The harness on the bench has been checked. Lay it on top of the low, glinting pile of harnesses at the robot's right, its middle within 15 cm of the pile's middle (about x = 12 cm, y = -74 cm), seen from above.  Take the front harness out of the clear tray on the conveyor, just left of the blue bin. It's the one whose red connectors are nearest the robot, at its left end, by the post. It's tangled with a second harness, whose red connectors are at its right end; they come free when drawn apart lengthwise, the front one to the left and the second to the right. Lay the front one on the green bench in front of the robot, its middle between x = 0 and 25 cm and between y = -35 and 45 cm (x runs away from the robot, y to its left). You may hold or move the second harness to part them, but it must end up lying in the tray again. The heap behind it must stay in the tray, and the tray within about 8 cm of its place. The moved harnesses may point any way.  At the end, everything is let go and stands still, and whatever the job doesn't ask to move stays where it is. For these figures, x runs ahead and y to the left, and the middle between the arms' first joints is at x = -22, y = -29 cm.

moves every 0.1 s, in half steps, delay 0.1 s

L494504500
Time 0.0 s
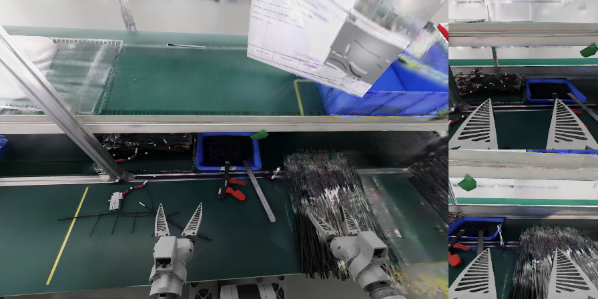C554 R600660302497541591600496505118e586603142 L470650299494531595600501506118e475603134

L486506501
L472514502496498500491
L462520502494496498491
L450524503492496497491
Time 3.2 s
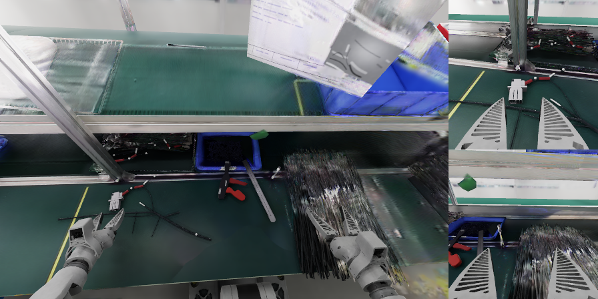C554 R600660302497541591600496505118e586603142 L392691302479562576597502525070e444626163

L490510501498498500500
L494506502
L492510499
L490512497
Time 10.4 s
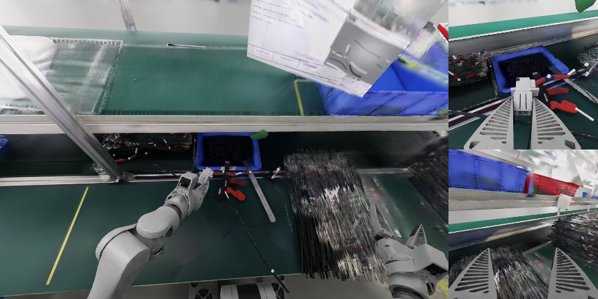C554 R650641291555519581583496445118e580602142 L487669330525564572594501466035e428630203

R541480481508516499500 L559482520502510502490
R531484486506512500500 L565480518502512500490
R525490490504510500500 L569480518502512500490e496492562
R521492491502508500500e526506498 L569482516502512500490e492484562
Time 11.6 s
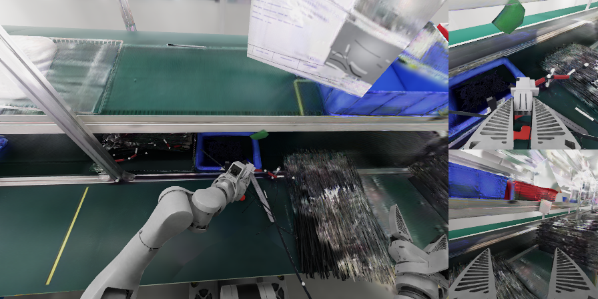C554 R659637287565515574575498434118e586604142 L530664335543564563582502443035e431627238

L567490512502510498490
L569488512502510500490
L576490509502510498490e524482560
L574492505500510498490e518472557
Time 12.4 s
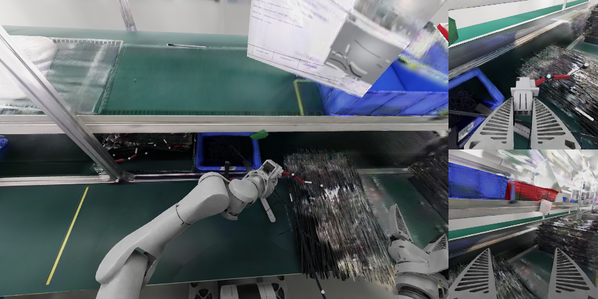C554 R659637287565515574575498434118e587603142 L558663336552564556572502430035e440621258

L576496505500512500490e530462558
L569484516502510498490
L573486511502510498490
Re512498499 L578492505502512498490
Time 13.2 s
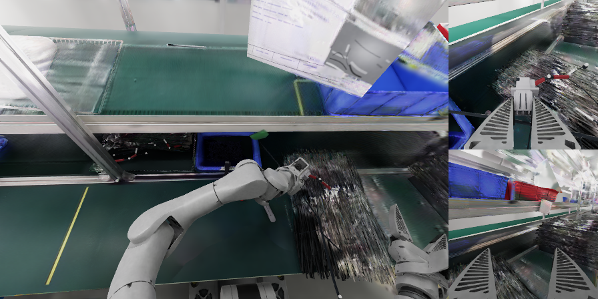C554 R659637287565515574575498434118e588603142 L587664336561565546559502419035e457612276

L578492503500510498490
L582492503500512498490
L578492503500512498490
L576500505502510498490
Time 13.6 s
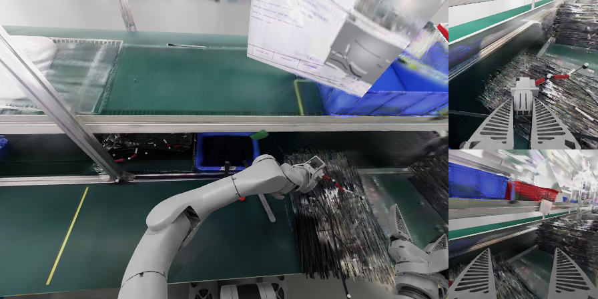C554 R659637287565515574575498434118e588603142 L604664337565565540552502414035e469607281

L576512505502510498490
L570514502500508498490
L562522504500506498490
L560536502
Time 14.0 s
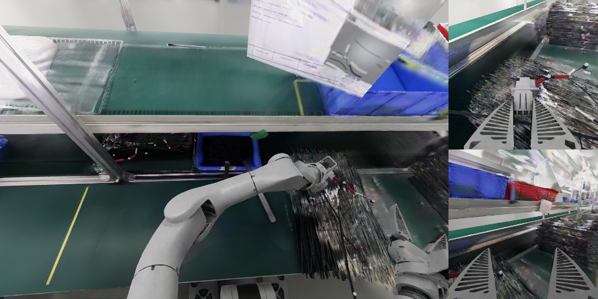C554 R659637287565515574575498434118e588603142 L615668337567564537547502412035e478604284

L558540504500504498490
L556544502
Re512498499 L552550503
Re512498499 L548548499500504498490
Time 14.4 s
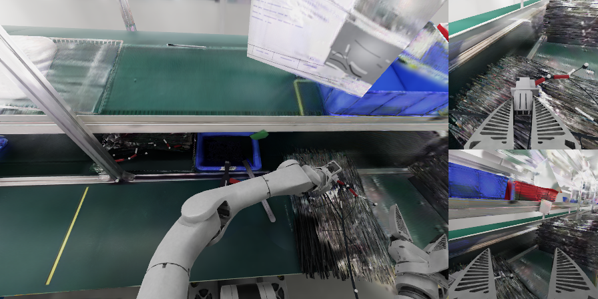C554 R659637287565515574575498434118e588603142 L625677339567564536546502411035e489604283

L536554496
L526562500
L514550497
L508528497
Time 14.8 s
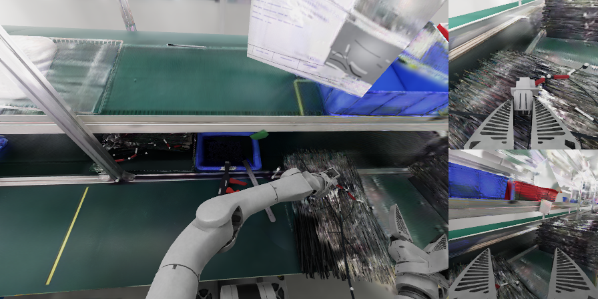C554 R659637287565515574575498434118e590603142 L631690339568564535544502410035e497605281

L506510496500500500527
L504504496500500500527
L502500496500502500526
L498500498500502500506
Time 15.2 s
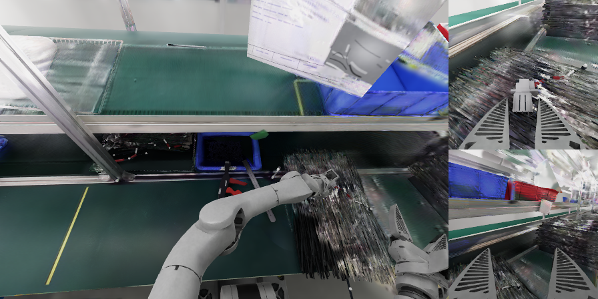C554 R659637287565515574575498434118e590603142 L631691339568564535544502410058e498606280

L492490496
L489480489
L481472491e466512502
L479472491e466512502
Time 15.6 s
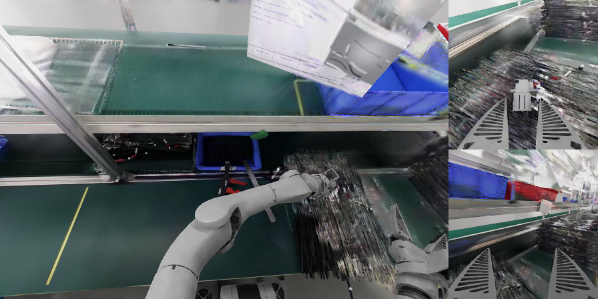C554 R659637287565515574575498434118e590603142 L630688338569564535544502410060e495606281

L479482489
L485484489
L489486491
L492492494
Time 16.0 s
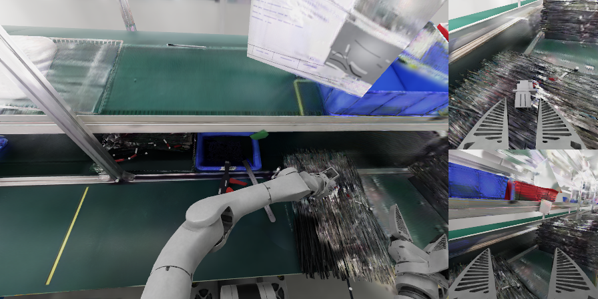C554 R659637287565515574575498434118e590603142 L626683336569564535544502410060e490607282

L492494496
L494494496
L494494496
L494492494
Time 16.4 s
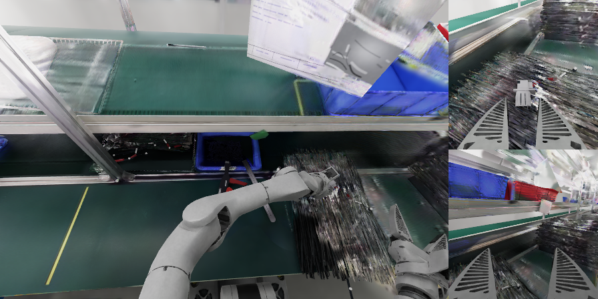C554 R659637287565515574575498434118e590603142 L625682336569564535544502410060e488607282

L494492496
L494494496
L496496496
hold
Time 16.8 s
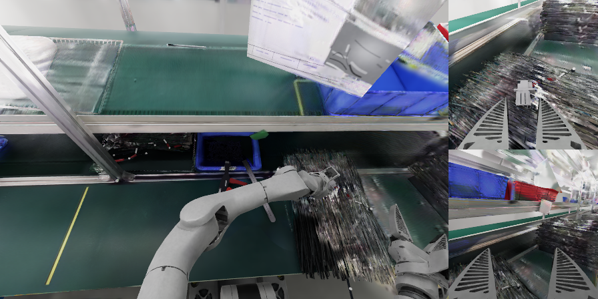C554 R659637287565515574575498434118e590603142 L624680335568564535544502410060e486608282

hold
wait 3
L486496499500496500500
L472492498502494500500
L450488497502492500500
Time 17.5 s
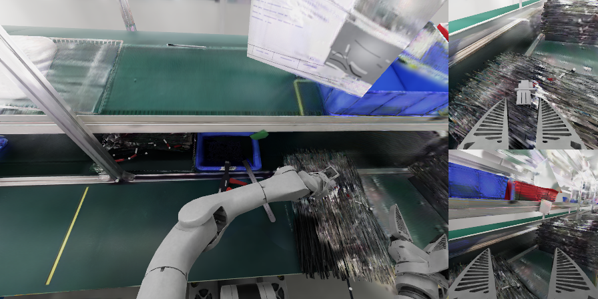C554 R659637287565515574575498434118e590603142 L621679335568564537546503411060e483609281

L434482496502488500500
L438486496502490500500
L438488492502490500500
L432484496502488500500
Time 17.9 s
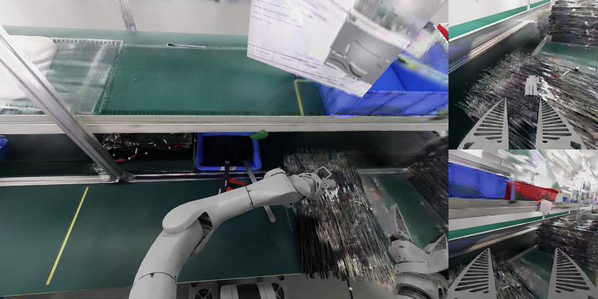C554 R659637287565515574575498434118e590603142 L611675335565563542552504415060e474613279

L430484494502488500500
L430486494502488500500e452536465
L428486493502488500500e452534463
L433492490502490500500
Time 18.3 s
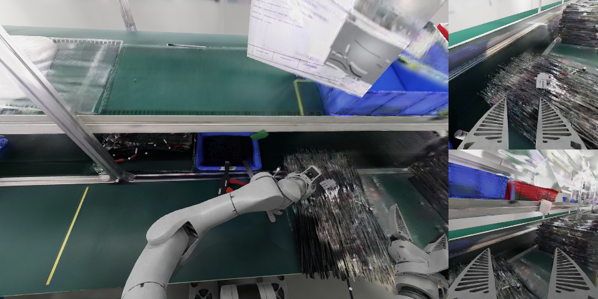C554 R659637287565515574575498434118e590603142 L595669335561561550560505420060e463619273

L430498500502488500500
L427502509502486500500
L431504510502486500500
L433508514502486500500
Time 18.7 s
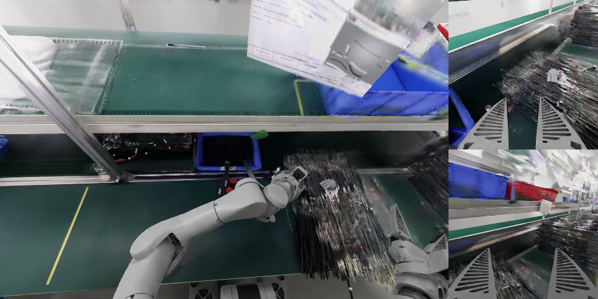C554 R659637287565515574575498434118e590603142 L581668336556560557567507426060e454623266

L431512518502486500500
L433512520504486500500
L432512522504484498495
L430510526504484498495
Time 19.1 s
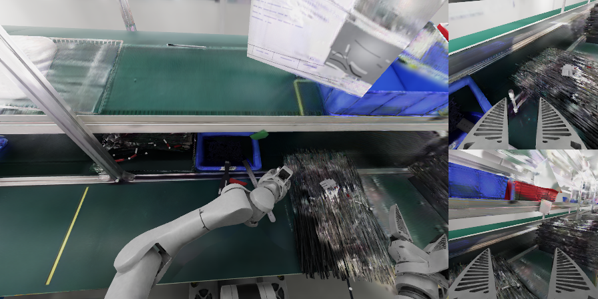C554 R659637287565515574575498434118e590603142 L569670339551559563573508432060e447624261

L430510524504484498500
L428510524504484500500
L428510524504484500500
L430508524504486498500
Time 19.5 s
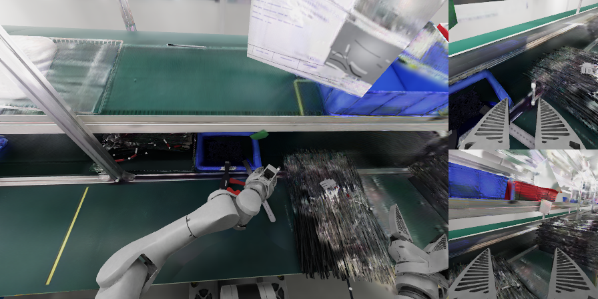C554 R659637287565515574575498434118e590603142 L555672344544557569580510441056e440624255

L430508524504486498500
L430510524504484498500e476506462
L432510522504484500500e480508463
L437514516502486498495
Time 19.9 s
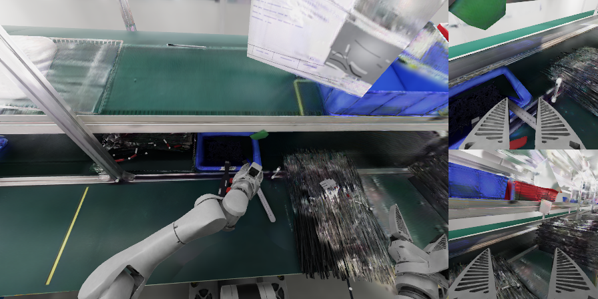C554 R659637287565515574575498434118e590603142 L539674350535555576587511451056e433624247

L432510522504486498495
L432510522504486498500
L432512522502486500500
L430512524502486500500
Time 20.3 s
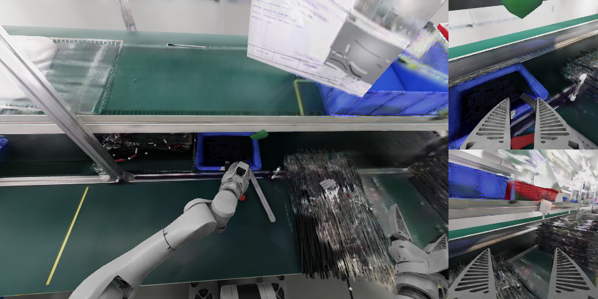C554 R659637287565515574575498434118e590603142 L528675353529553579591511459051e430624242

L430510524504484498500e488504469
L430512528504486498500e490504471
L436520524502488498500
L436516528502488500500
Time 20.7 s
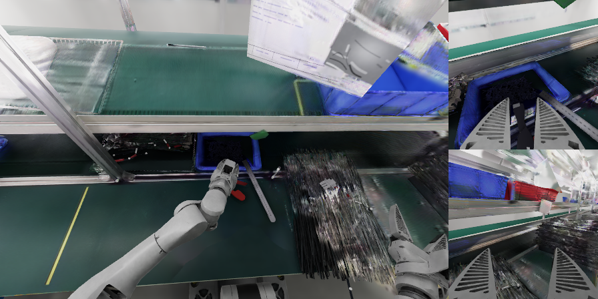C554 R659637287565515574575498434118e590603142 L514677359521551583594512469051e427623237

L438512532502490500500
L436512536504492500500
L435512538504492500500
L436512536502490500500
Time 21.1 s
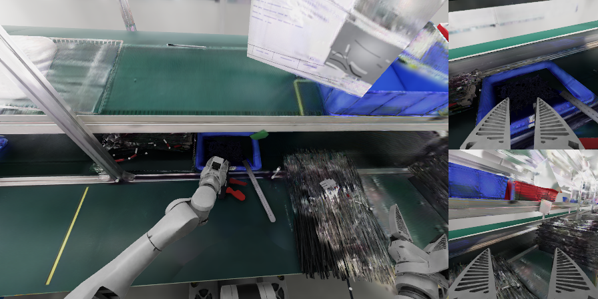C554 R659637287565515574575498434118e590603142 L501680365515550585596512475051e425621235

L435510538504490498500
L439510538504492498500e500504494
L435512538502492500500e502506496
L440516536502492500500
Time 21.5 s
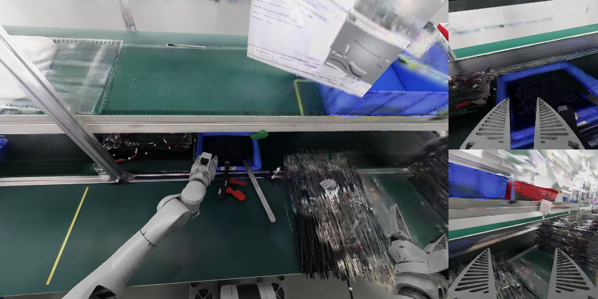C554 R659637287565515574575498434118e590603142 L488683372510549587598512482051e424621235

L442514536502492500500
L439508538504490498500
L435506542504490498500
L439508540504492500500
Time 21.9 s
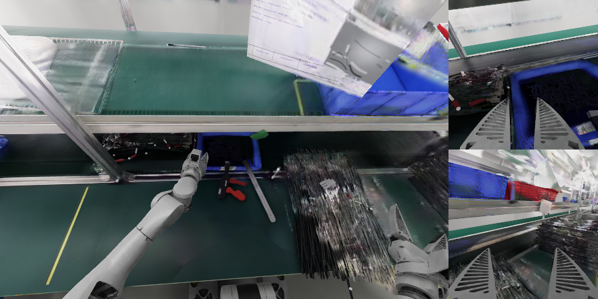C554 R659637287565515574575498434118e590603142 L476686379505548587599512488051e425621235

L464500526
L473500522504496500500
L468502524
L466504524502496498500
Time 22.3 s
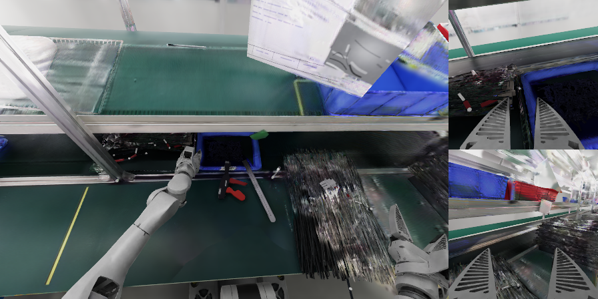C554 R659637287565515574575498434118e590603142 L466688384501547588599512492051e425621237

L473502520
L479498517502496500500
L483496515e506508502
L485496513
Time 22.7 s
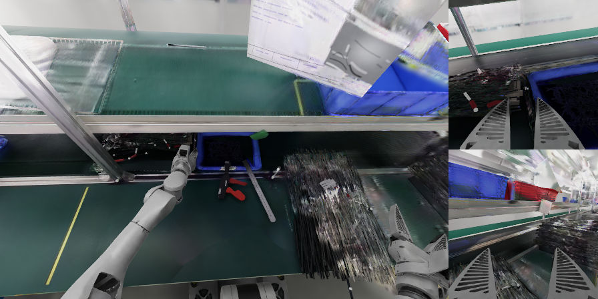C554 R659637287565515574575498434118e590603142 L462688387499547589599512495051e425621238

L490506507
L490506505500498500500
L490500507
L489498509
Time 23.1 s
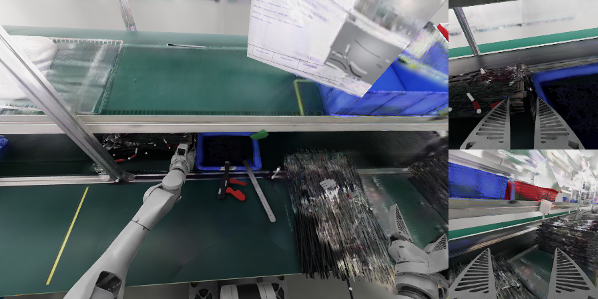C554 R659637287565515574575498434118e590603142 L460690388498547588599512496051e426622238

L487496511
L493494510
L500494506
L502494504
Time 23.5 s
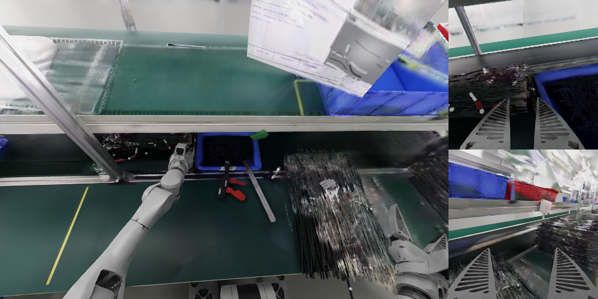C554 R659637287565515574575498434118e590603142 L458690389497547588599512497051e426621239

L502496504
L502496504
L502496504
hold
hold
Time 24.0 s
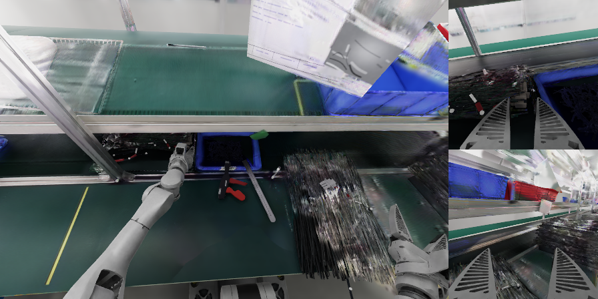C554 R659637287565515574575498434118e590603142 L458689390498546589599512497051e426621239

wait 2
L499504508
L499508516
L498514534502498500500
L497518546
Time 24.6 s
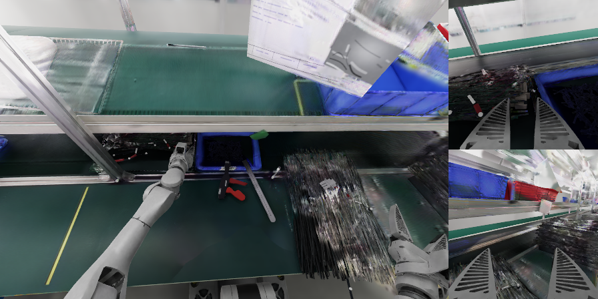C554 R659637287565515574575498434118e590603142 L457691392497546589599512497051e428622241

L498520556
L496518560
L496518560
L496518560
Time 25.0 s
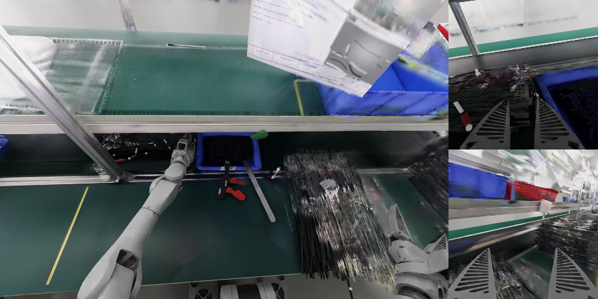C554 R659637287565515574575498434118e590603142 L457696402497546589599513497051e434623250

L499514552
L499510542
L500506528
L501502518
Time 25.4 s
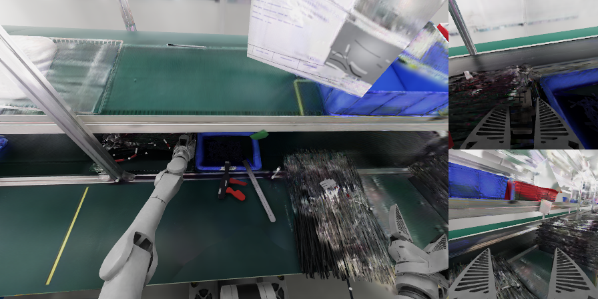C554 R659637287565515574575498434118e590603142 L456700411497546589599512497051e441621259

L501498508502498500460
L502498502502498500460
L500500500500500500466
L500500500500500500466
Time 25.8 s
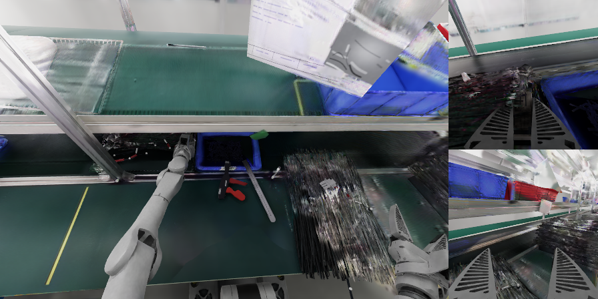C554 R659637287565515574575498434118e590603142 L456700412496545589599512498034e443621261

L500500500500500500466
L498498498
L500496494500504498490
L501492490500506498490
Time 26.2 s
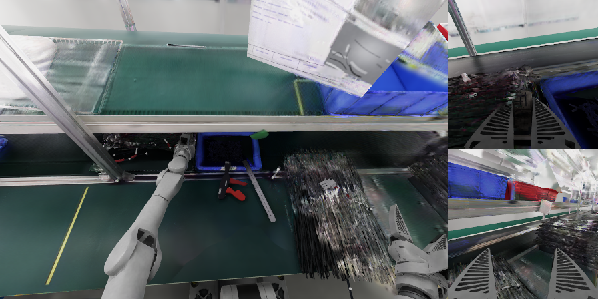C554 R659637287565515574575498434118e590603142 L457699412497545589599512497034e442621260

L501488488500508496490
L501478486500508498490
L499470486502506502490
L501452488503504508490
